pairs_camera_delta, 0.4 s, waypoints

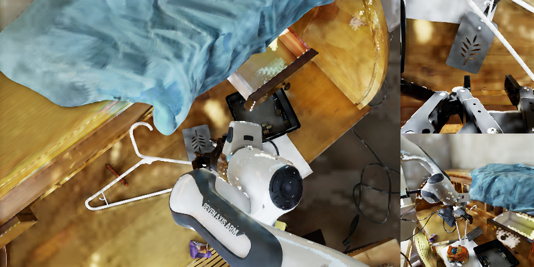R 15 38 826, -35 -14 93, -75 63 -19, 41. Camera 968, 0 -23 -97

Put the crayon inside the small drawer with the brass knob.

position x=-144 y=+82 z=+32 rotation rx=-1.1 ry=+3.5 rz=-0.2
